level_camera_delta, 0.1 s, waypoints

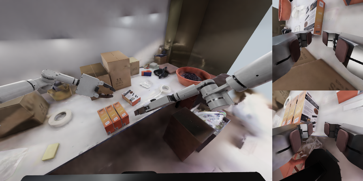R 2 552 433, -72 67 17, 64 55 54, 45. L -225 538 648, 73 61 30, -41 74 -53, 45. Base. Camera 639, -1 62 79, 100 2 0

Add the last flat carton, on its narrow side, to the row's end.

R500500503502499497499 L501500507501499500501 B500500500
